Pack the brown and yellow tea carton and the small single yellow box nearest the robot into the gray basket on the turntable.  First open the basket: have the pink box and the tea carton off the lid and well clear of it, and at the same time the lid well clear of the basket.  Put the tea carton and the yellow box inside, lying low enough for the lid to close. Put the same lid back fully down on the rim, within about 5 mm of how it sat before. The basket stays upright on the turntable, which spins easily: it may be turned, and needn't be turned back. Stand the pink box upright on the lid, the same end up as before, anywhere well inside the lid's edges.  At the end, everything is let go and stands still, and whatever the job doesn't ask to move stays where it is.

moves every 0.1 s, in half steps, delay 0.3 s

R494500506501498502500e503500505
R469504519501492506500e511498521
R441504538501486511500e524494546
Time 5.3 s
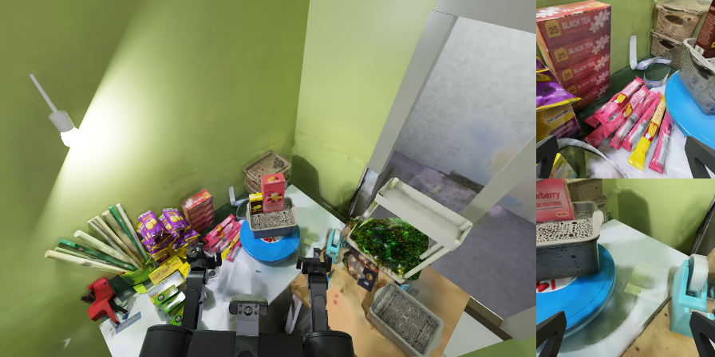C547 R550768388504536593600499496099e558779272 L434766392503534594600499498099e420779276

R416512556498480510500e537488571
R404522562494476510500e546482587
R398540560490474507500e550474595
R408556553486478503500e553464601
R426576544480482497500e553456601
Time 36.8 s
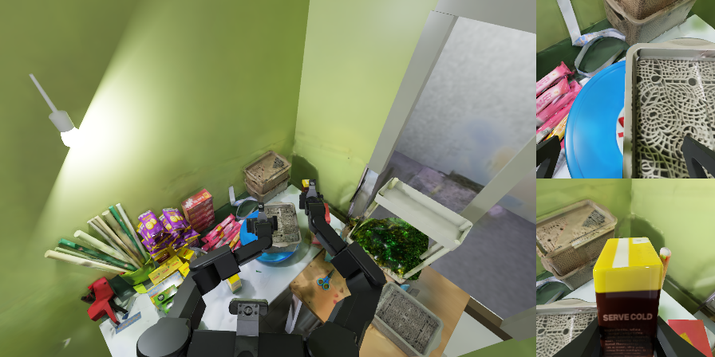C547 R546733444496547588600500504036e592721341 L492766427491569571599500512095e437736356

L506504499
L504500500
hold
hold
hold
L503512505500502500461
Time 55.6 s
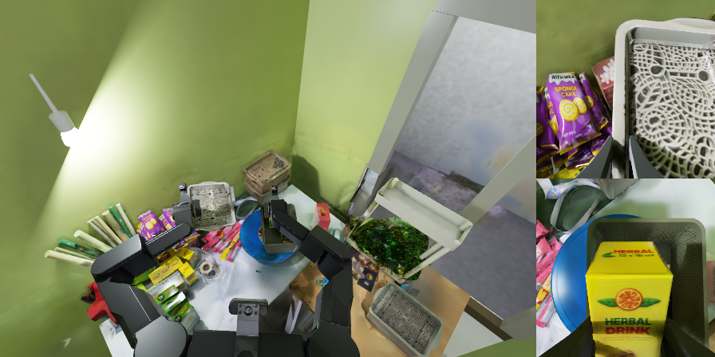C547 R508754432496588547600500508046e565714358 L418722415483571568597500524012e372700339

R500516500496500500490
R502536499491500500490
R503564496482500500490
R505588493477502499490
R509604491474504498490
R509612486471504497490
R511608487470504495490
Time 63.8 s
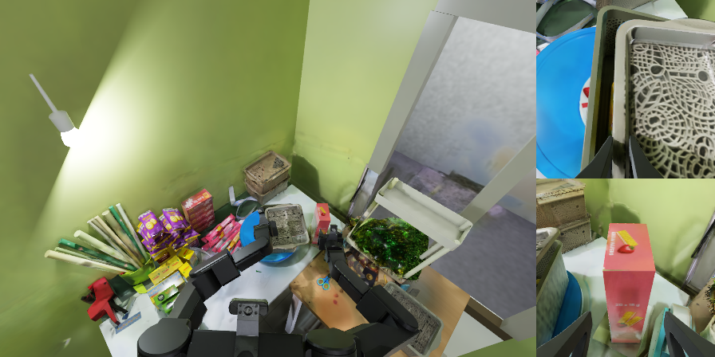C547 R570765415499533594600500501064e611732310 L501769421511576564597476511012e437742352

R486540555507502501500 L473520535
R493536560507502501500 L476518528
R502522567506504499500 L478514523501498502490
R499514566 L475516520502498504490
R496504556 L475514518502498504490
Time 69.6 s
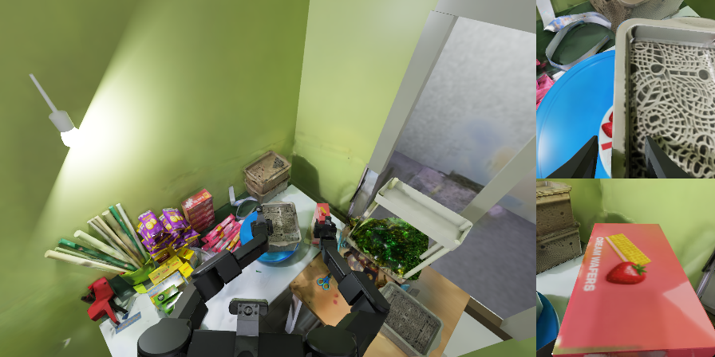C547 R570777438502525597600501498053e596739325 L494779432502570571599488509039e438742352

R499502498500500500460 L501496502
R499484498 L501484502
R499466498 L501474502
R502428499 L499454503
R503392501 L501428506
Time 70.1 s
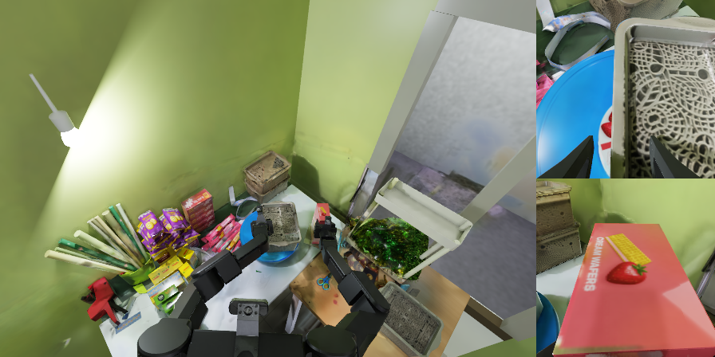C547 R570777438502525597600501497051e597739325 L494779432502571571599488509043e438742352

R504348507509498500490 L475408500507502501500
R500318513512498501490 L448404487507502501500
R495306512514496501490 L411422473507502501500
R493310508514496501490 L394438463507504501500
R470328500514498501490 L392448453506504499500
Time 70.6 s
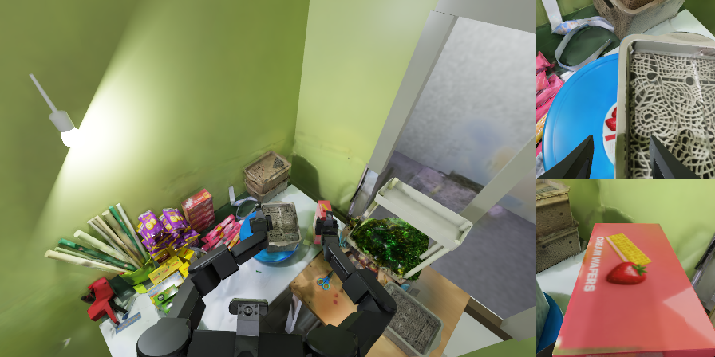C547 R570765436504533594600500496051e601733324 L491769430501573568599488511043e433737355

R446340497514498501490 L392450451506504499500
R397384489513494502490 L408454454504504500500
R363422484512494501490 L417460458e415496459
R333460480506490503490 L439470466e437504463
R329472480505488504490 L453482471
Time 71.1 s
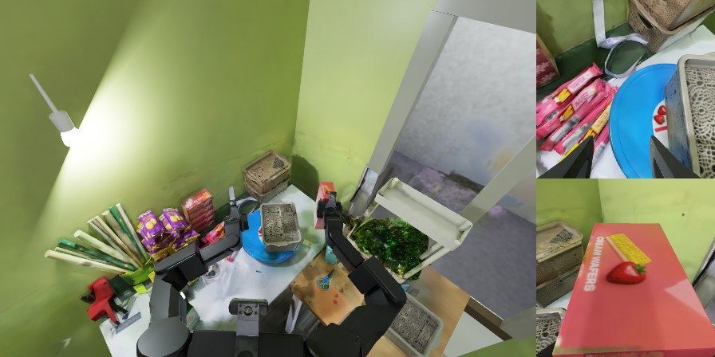C547 R566732437506530595600500493051e604722329 L464755422501571570599489511043e406732351

R347464481506492503490 L464484478
R360456484510494502490 L468486483
R383476485508494502490 L485492490
R400500487506494503490 L496498493
R453522493 L502500495
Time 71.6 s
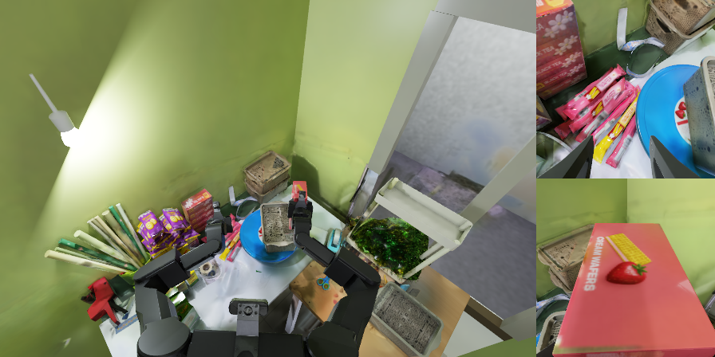C547 R533729432505530595600500494051e587724343 L450750415500570571599489510043e392730344

R487538500 L502500495
R513548502 L500500496
R517540502
R510518502
R508508502
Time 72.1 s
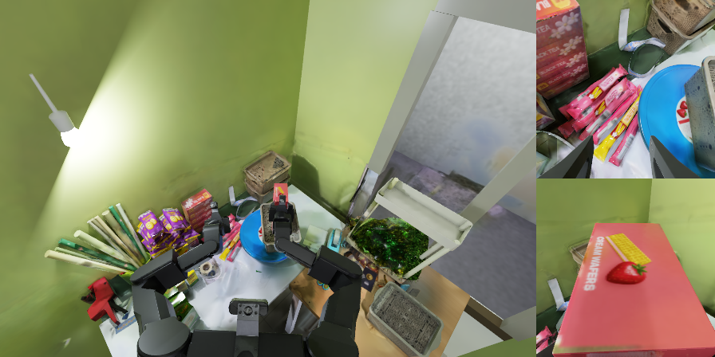C547 R515732430501526596600501498051e575728349 L449749414501570571599489510043e390730343

R505504502
R505500502
R505500502
R505500502
R505500502
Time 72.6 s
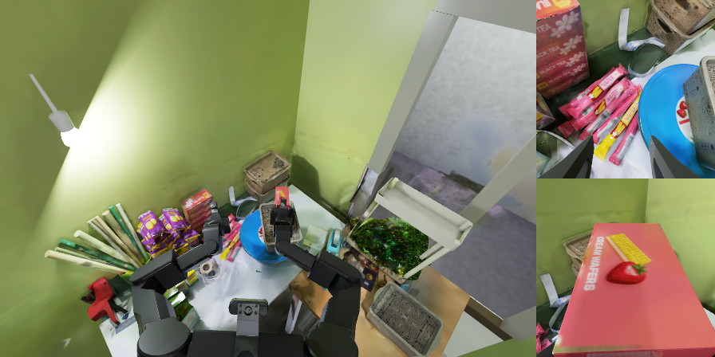C547 R516737430502526597600501498051e575731347 L449749414501570571599488510043e390730343

R505500502
R503502501
hold
hold
hold
R500500500500500500534
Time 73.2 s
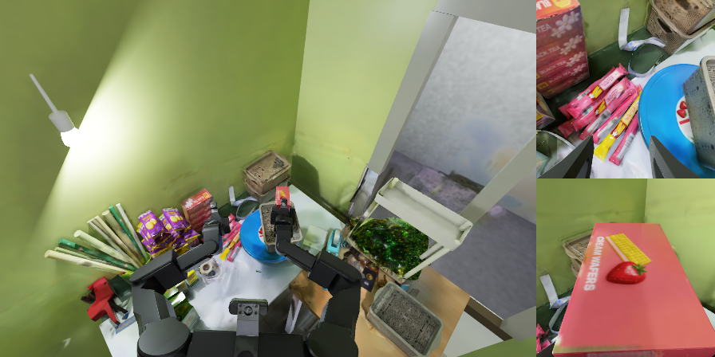C547 R517737430502526597600502497051e576732346 L448749414501570571599488510043e390730343

R500500500500500500534
R500502500499500498529
R499504498499500498510
hold
hold
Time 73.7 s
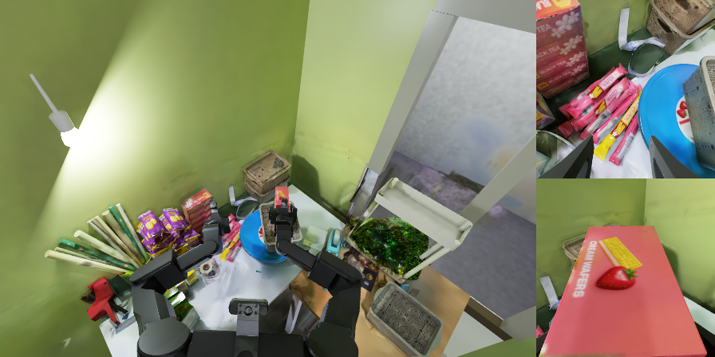C547 R517736431503525597600502497078e576732346 L448749414501570571599488510043e390730343

hold
hold
R499496485
R498490467
R495478439
R495468419
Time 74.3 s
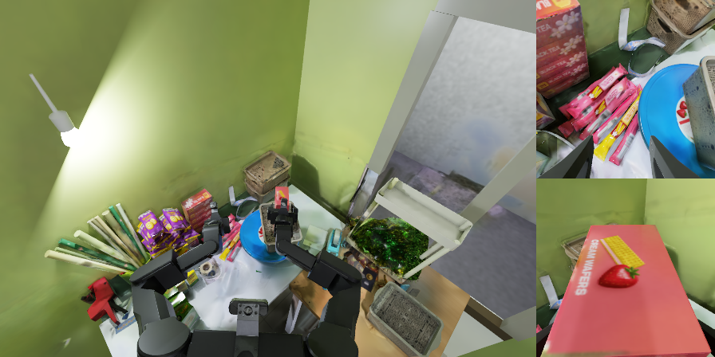C547 R517737430503526596600502496083e576732346 L448749414501570571599488510043e390730343

R497466409503494501500
R494458408504494500500
R492456425504494500500
R491466439504492500500e511490499
R498476467504496500500e509510491
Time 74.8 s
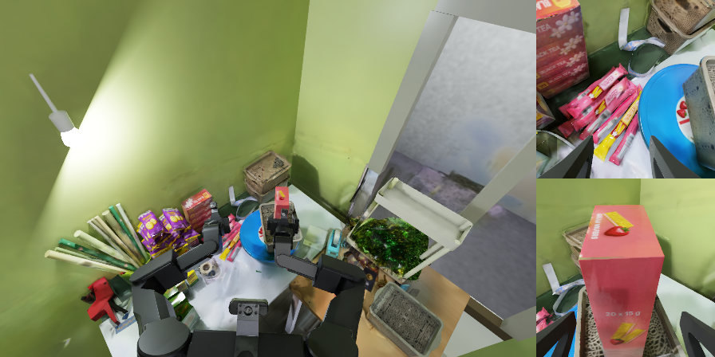C547 R517735414505528596600501494083e578730346 L448749414501570571599488510043e390730343

R505504484
R508506494
R507502496
R507502496
R507502496
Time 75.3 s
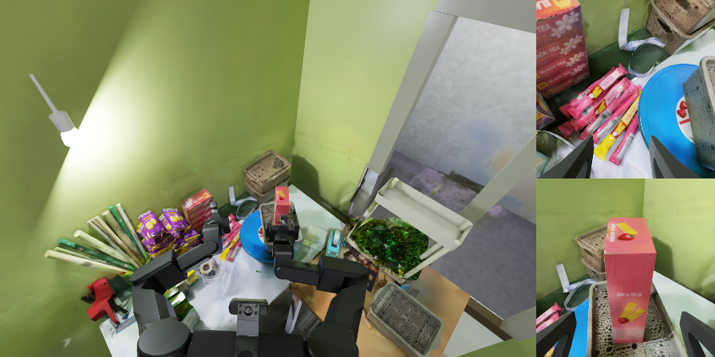C547 R515729405503526597600502497083e579726347 L448749414501570571599488510043e390730343

R507502496
R505502497
hold
hold
hold
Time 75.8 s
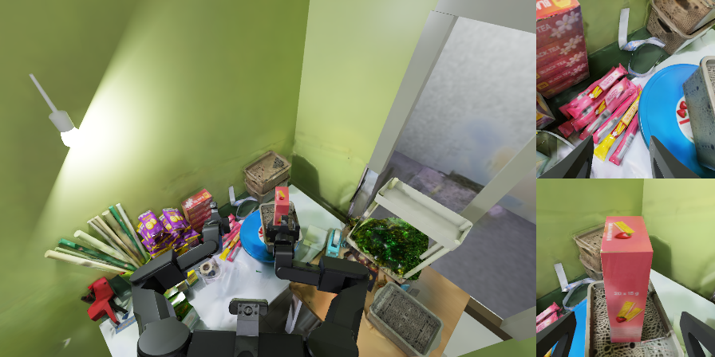C547 R516730404503526596600501497083e580726347 L448749414501570571599488510043e390730343

hold
hold
hold
hold
hold
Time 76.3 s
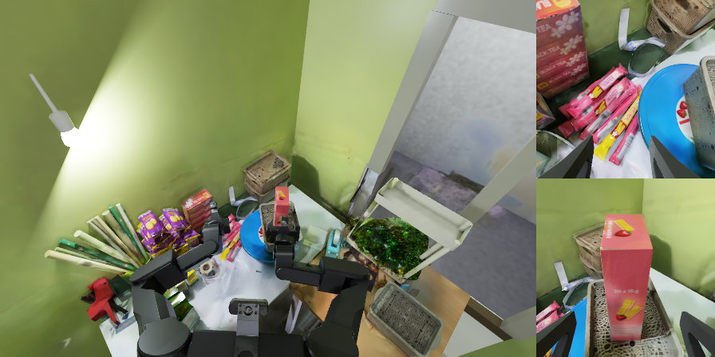C547 R516730404503526596600502497083e580726347 L448749414501570571599488510043e390730343

hold
hold
hold
hold
hold
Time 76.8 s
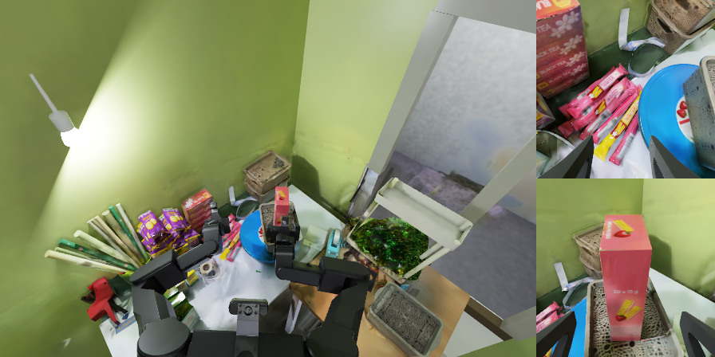C547 R516730404503526596600502497083e580726347 L448749414501570571599488510043e390730343

hold
hold
hold
hold
hold
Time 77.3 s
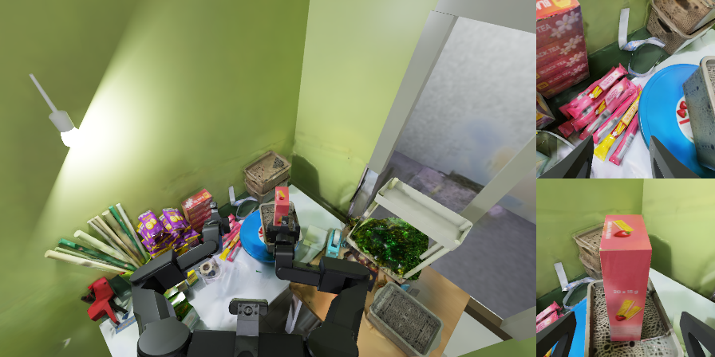C547 R516730404503526596600502497083e580726347 L448749414501570571599488510043e390730343

done
